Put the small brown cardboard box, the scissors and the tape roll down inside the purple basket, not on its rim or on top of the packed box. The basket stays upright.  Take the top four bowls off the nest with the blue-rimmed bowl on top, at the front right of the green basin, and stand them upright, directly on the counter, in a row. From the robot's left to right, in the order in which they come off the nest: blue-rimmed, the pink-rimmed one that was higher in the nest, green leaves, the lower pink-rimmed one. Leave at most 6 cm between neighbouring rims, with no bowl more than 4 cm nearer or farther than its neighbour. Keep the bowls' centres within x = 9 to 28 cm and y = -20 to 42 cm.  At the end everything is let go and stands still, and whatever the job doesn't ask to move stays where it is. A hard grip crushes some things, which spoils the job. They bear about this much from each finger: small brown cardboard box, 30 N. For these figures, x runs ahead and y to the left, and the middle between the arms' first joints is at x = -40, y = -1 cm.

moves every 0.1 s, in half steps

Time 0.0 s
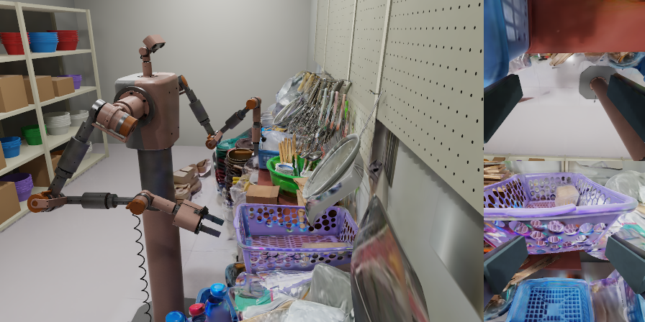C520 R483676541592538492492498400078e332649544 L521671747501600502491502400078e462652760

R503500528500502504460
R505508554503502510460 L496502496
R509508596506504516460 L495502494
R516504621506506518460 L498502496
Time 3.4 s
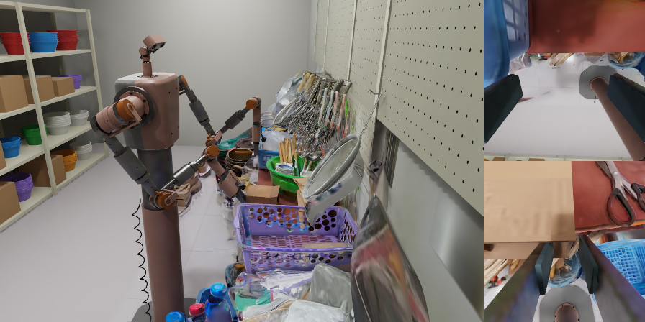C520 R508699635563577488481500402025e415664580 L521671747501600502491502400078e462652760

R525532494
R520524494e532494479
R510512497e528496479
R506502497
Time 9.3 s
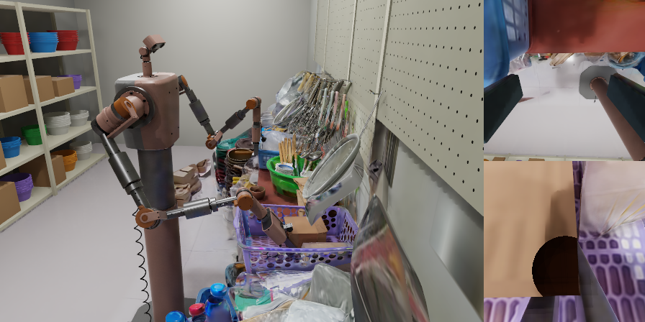C520 R552701548565576501502500400002e424657526 L521671747501600502491502400078e462652760

hold
hold
R500500500500498500522
R500500500500498500522
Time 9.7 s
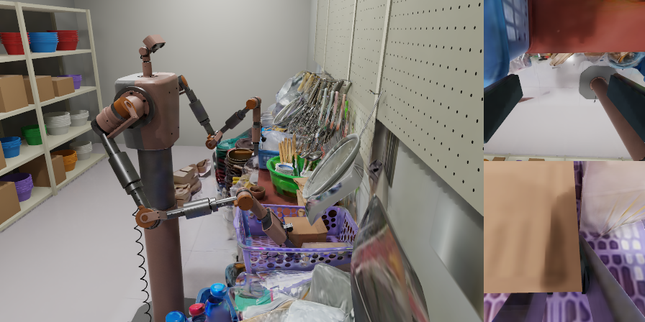C520 R552701548565576501503500400020e424657526 L521671747501600502491502400078e462652760

R500500500500500500507
hold
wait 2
R484480500
R468460499
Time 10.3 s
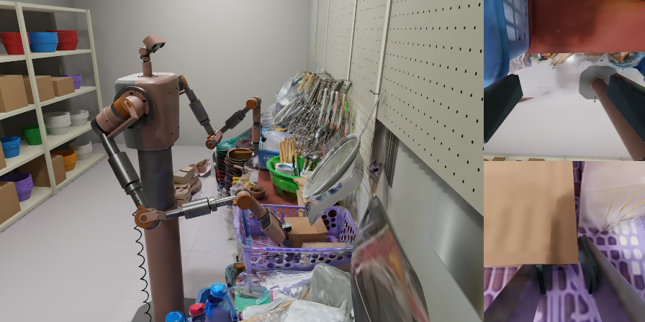C520 R549699548564577501503499400024e423657525 L521671747501600502491502400078e462652760

R456444500
R452438501
R455432516500500504500
R459428532499500508500
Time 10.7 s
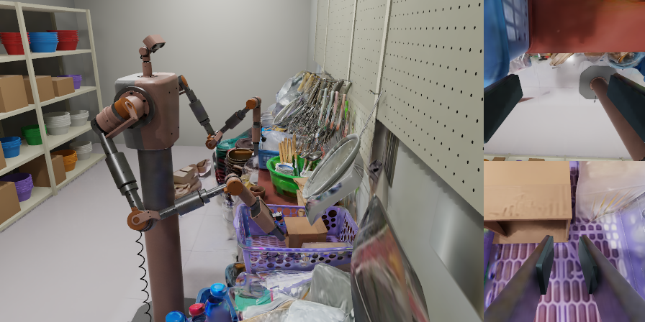C520 R539688549562579501502500400024e422657523 L521671747501600502491502400078e462652760

R468416561499500512500
R474406587499500514500
R476406603500500520500
R475412611500500524500
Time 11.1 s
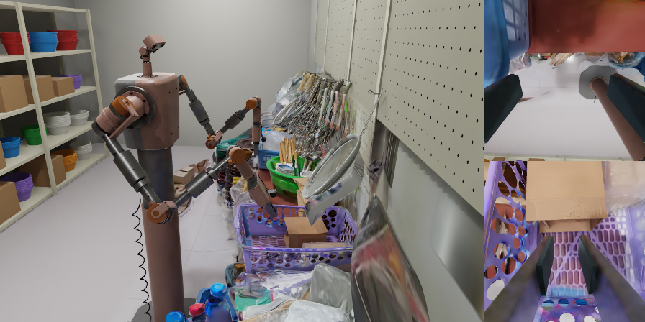C520 R532671566550587501501500400024e437652532 L521671747501600502491502400078e462652760

R475440613500502540500
R471468611499502556500
R471500611502502560500
R471522613501502554500e564444618
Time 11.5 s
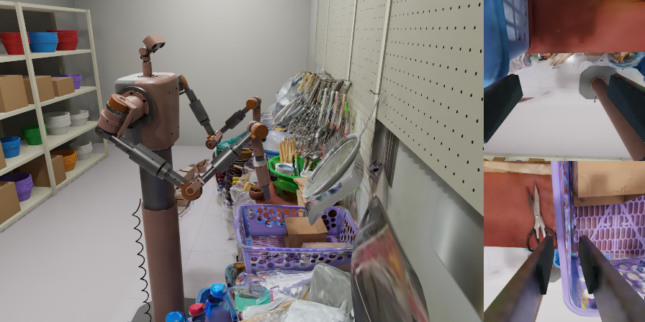C520 R527666588516599500499500400024e457641552 L521671747501600502491502400078e462652760

R470560607499502534500e518484599
R470586605500500516500
R473596593501498510500
R472596587501500508500
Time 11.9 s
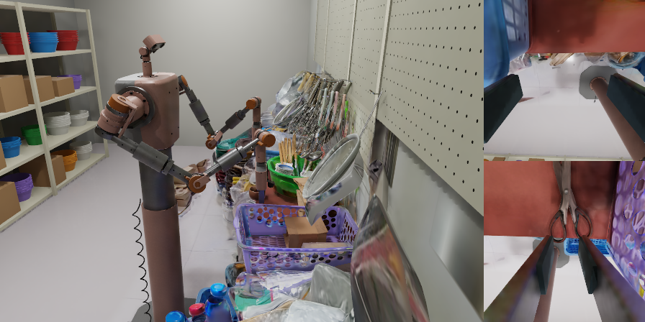C520 R522683608503600500498501400024e456641567 L521671747501600502491502400078e462652760

R478584564
R484574544500498504500
R492556519e494506501
R496544504e499504488
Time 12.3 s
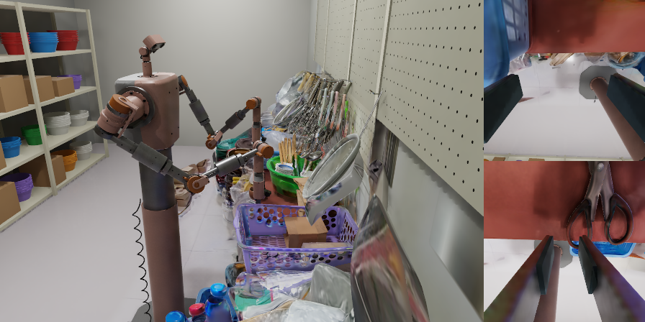C520 R519696616500600501498501400024e453644572 L521671747501600502491502400078e462652760

R500534498
R500528498
R498516500
R498506500
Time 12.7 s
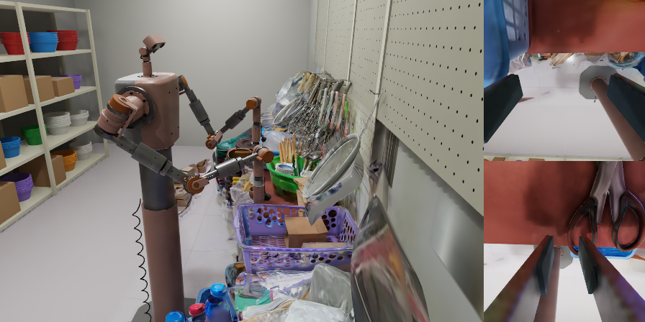C520 R519700616500600501498501400024e452644571 L521671747501600502491502400078e462652760

hold
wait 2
R500512496500496500500
R497524492500494500500
R497528492500494500500
